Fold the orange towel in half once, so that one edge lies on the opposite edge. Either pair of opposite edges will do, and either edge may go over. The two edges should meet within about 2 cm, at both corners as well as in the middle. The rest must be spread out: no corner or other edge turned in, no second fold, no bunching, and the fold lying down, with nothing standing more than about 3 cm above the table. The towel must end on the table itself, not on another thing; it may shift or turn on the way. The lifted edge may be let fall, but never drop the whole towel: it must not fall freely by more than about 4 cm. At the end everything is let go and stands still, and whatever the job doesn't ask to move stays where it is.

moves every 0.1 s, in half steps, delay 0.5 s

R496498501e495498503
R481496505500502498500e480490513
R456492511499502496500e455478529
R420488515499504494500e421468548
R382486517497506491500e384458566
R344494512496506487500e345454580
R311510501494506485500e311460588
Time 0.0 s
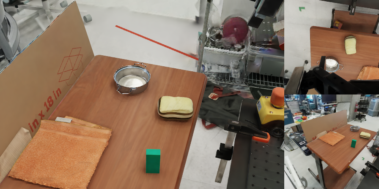C541 R550577399480597515480511403087e655480323

R286530485493504483500e282474589
R265552463491504482500e261492584
R253574438489504482500e249516572
R251596414489504482500e245542557
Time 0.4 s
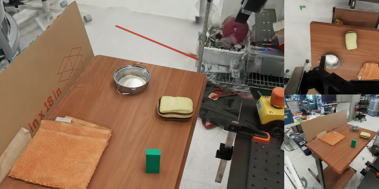C541 R540574400481597516478512403087e646477328

R318578435490504486500e311542541
R327590420488502486500e319560529
R334598403488504488500e325574513
R330610374488504488500e325590503
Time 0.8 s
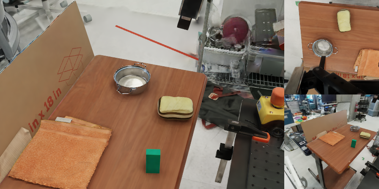C541 R510578394487598514478511403087e621474338

R336626353486502488500e327604493
R356630352486502488500e342610486
R382620371488504488500e367606484
R409594400489504490500e397592485
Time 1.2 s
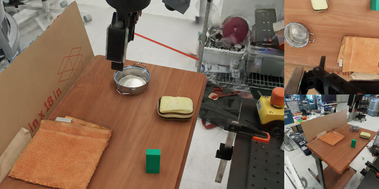C541 R484592380492599509479507403087e593480343

R436560435493504493500e431568490
R459526467495504495500e460542495
R476504488497504495500
R486492498
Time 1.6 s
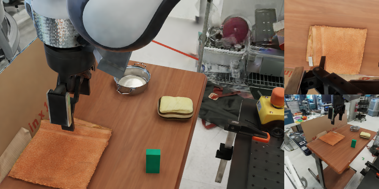C541 R464611357497600503480502402087e574491342

R490488498
R492490497
R494494497
R494496497
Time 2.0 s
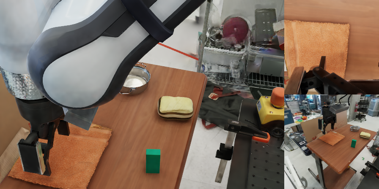C541 R457620349499600501479501402087e564500340

hold
hold
hold
hold
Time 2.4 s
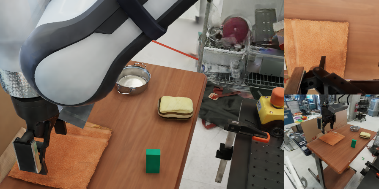C541 R456619349500600500478500402087e563500340

hold
hold
hold
R493522503500500500460
